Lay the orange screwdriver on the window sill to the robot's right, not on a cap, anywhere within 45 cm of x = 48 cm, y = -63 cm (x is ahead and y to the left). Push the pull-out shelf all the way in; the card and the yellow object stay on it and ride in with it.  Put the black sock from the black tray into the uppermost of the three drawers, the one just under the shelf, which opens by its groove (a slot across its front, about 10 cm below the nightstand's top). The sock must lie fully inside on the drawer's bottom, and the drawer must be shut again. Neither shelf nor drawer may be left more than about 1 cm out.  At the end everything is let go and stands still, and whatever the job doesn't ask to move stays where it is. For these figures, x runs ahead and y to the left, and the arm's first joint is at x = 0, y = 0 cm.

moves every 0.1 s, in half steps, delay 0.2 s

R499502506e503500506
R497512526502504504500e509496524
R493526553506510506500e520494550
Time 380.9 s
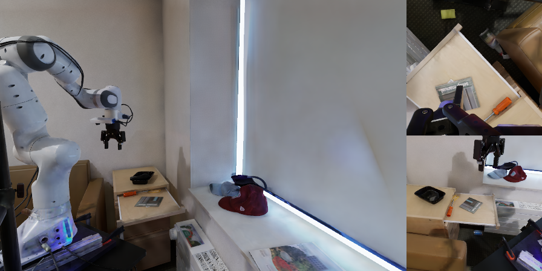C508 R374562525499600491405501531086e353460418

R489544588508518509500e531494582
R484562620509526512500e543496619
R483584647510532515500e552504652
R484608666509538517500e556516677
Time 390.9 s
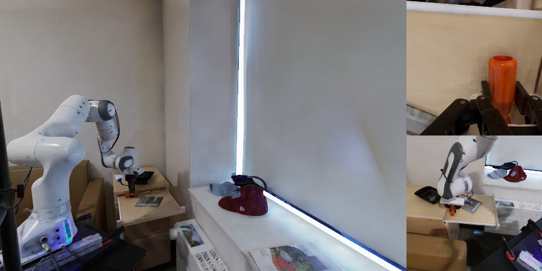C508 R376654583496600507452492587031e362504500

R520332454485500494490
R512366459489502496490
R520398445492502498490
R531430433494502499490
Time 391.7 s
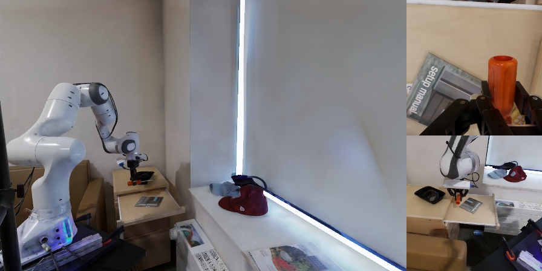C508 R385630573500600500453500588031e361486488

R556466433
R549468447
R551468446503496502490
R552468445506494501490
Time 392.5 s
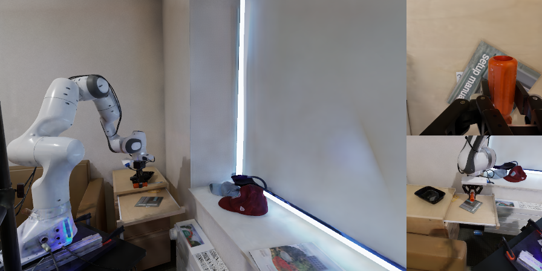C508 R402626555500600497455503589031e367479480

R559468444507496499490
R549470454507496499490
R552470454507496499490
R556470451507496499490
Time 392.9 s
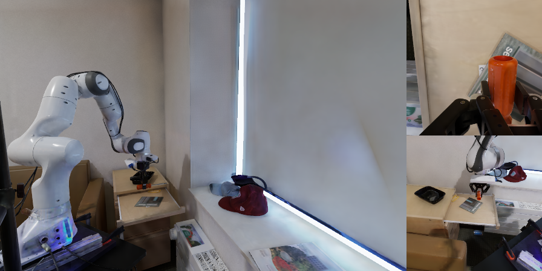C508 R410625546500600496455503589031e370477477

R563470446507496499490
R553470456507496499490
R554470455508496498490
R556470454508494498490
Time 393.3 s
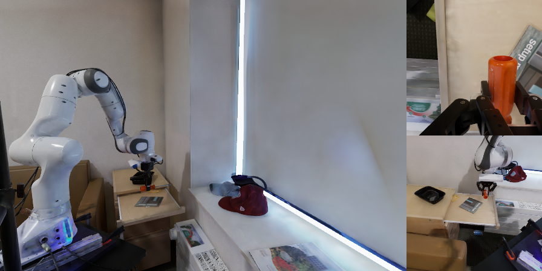C508 R418624538499600496456503589031e373475473

R563470446508494498490
R553472456508496498490
R555470456508496498490
R557470452508496498490
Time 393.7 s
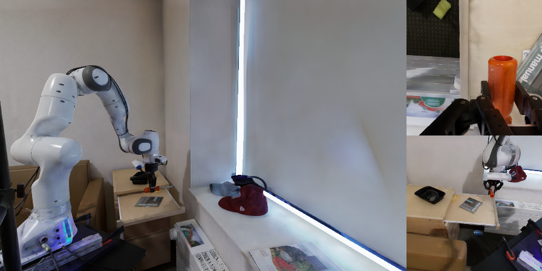C508 R427623530499600496455503589031e376473469

R565470447508496498490
R554472457508496498490
R557472457508496498490
R558472455508496498490
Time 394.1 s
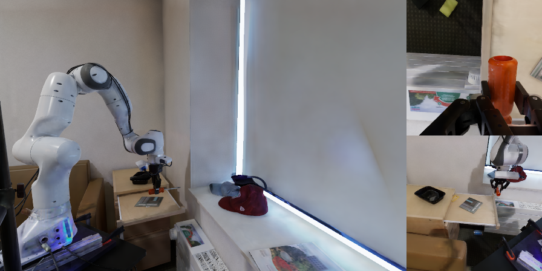C508 R435621521499600497456503590031e379472466

R564472449505496499490
R553472459505496499490
R555472456505496499490
R556472454507496499490
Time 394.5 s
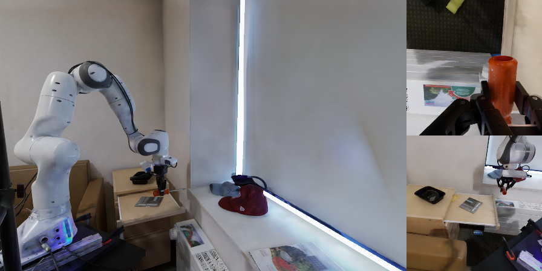C508 R444620513500600497456502590031e381471463

R563470446507496499490
R552472458506496501490
R554470457506496501490
R556470458506496501490
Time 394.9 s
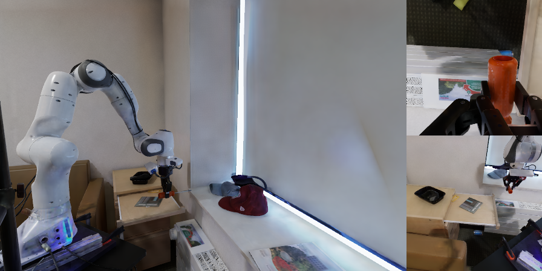C508 R453619504500600497456503590031e384471461

R563470453506498501490
R555470464506498501490
R559470462506498501490
R561472461505496503490
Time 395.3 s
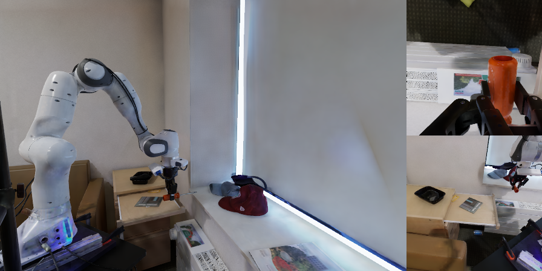C508 R461618495501600497456503590031e387470458

R570472455505496503490
R561476466506498501490
R565478463
R567482462
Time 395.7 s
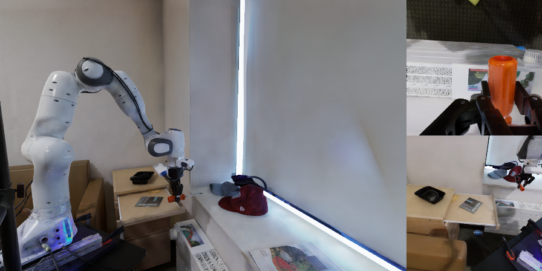C508 R469615487500600498456502590031e389470456

R574484455
R565486466
R569486463
R573484461
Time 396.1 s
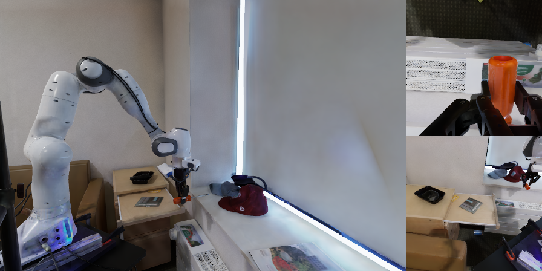C508 R477614479501600498457502590031e392471454

R580484456
R569486463
R574486464
R579488467
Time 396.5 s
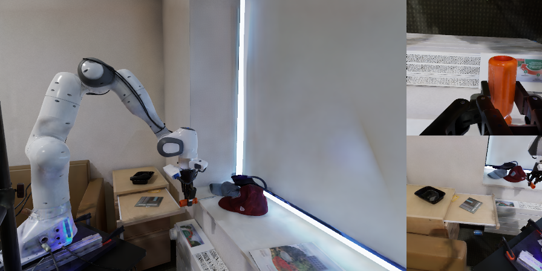C508 R486612470500600498457502590031e396472453

R588486463
R578488473
R584490474504498500490
R589492477
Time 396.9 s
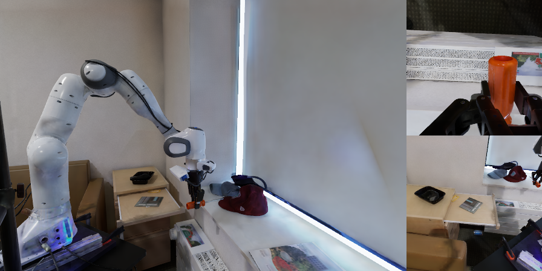C508 R495611463500600498457502590031e401475452

R601492477
R587494485
R593496491
R599500496504496500490
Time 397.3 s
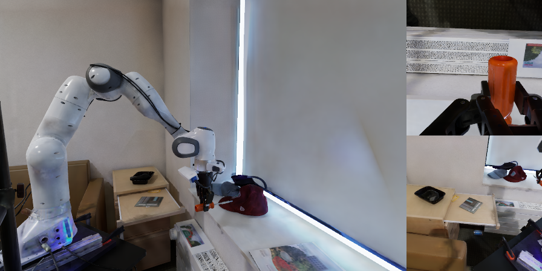C508 R505611456500600498458502591031e406479452

R608500500504496500490
R594500505505496499490
R599502508505494499490
R604504511507494499490
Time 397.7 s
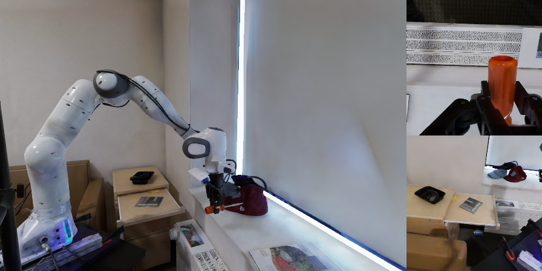C508 R516611452500600497459503591031e413485453

R614502514507494499490
R599502515507494499490
R602508515507494499490
R606512517507494499490
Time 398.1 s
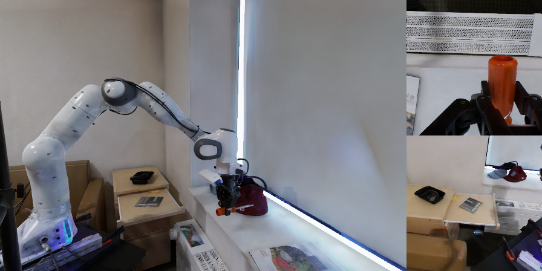C508 R527612450499600497459503591031e420493452

R615514517507494499490
R595512520507494499490
R578534521506494497490
R560552525506494497490
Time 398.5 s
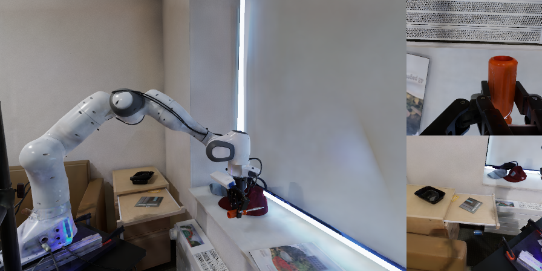C508 R539614449499600497459502591031e428503451

R547558527508496498490
R540546527508496498490
R534538526506496497490
R529526526506496497490
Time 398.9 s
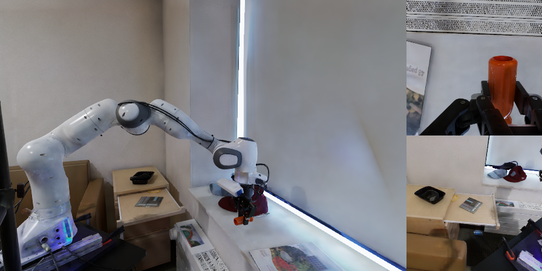C508 R545622448498600497458502591031e433513449

R526520527506496497490
R524516527507498495490
R524514527509498496490
R523510525509498496490
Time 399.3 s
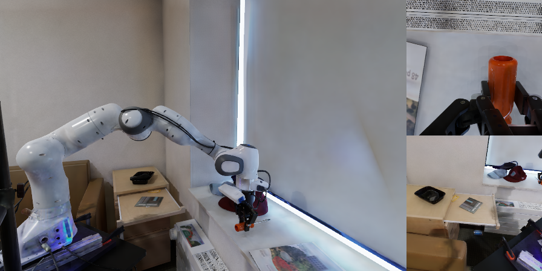C508 R546628448498600496457502590031e435518449

R525508526507498495490
R523508525507498495490
R523510525508498493490
R523504525508498493490
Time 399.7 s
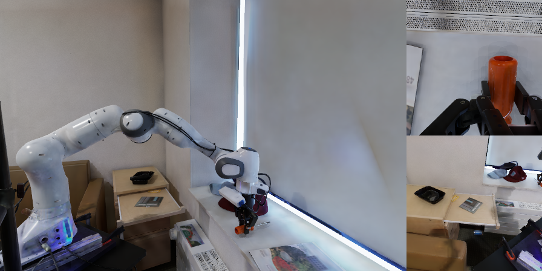C508 R546631448497600496457502590031e436521448

R525500526508498493490
R527494525507498492490
R527492525507498492490
R525492526507498492490
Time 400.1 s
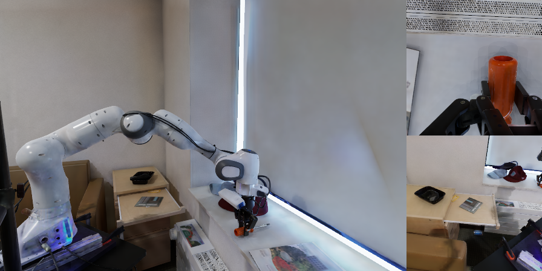C508 R545633448497600497457502590031e436522448

R526492524507498492490
R520494521506498494490
R515498513505498496490
R508500507
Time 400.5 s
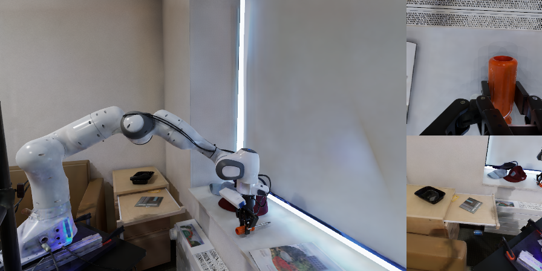C508 R547632450499600498458501591031e436522448

hold
hold
hold
hold
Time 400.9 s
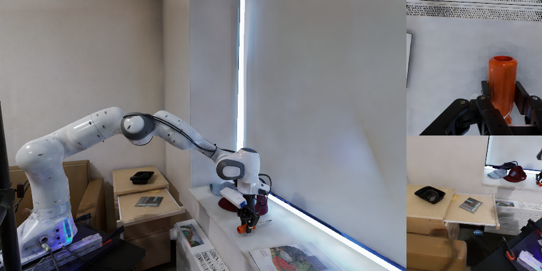C508 R549632452500600500457500590031e437523448

hold
hold
R498498499500500500526
R498498499500500500526
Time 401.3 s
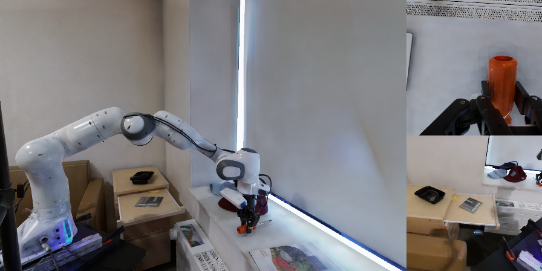C508 R549632451500600500457500590031e437523448

R498498499500500500526
R498498499500500500518
R497500498499500502509
hold
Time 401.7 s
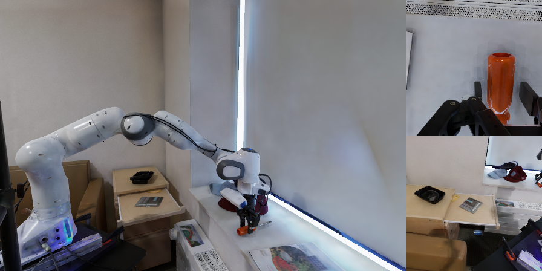C508 R549632451500600500457500590052e437523448

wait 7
R497480498
R497460498
R491420500
R483386502501500503500
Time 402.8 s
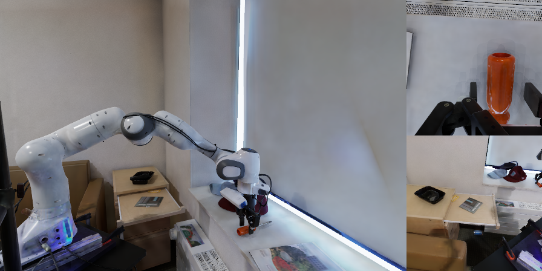C508 R549632451500600500457500590057e436522448

R454398513504500505500
R422426524508500507500
R397458531509500508500
R383490539511498509500
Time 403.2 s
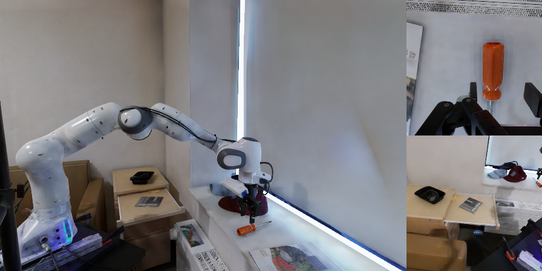C508 R549619453500600502457498590057e434516448

R383506544514500508500
R385516545513500505500
R413512531511500501500
R414510529512502500500
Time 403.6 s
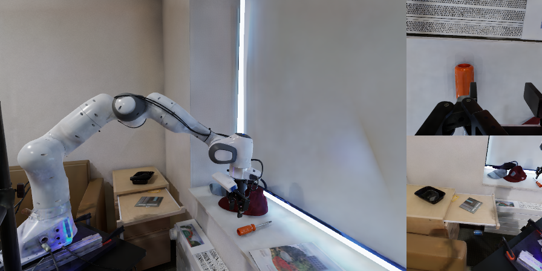C508 R536617458494600507456491590057e429504450

R412508533513502501500
R405508538515502502500
R424504528512502500500
R421504529510502499500
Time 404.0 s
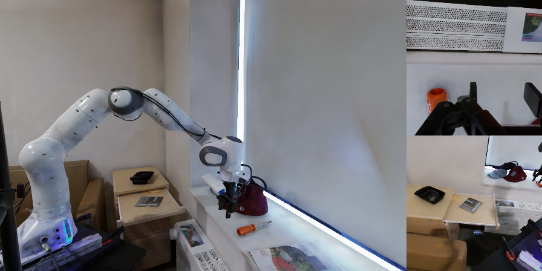C508 R524620463491599512457485589057e425498451

R418506531512502500500
R408510537512502500500
R425506526510502499500
R422506527510502499500
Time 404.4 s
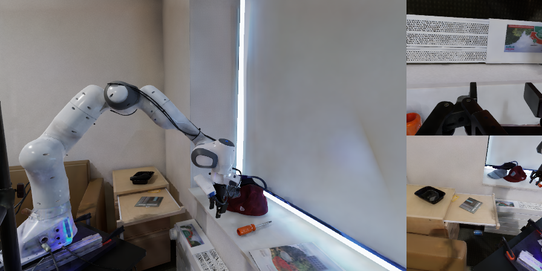C508 R514622468488598518457479588057e421493451

R419506530510502499500
R410508532512502500500
R429504524508502498500
R426504525510502499500
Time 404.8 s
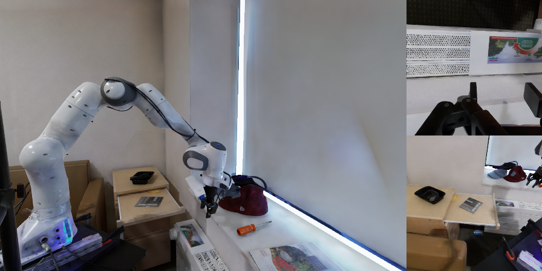C508 R503625473486596523458473586057e418489450

R422506527510504499500
R411508530512504500500
R431506520508504498500
R427506518508504498500
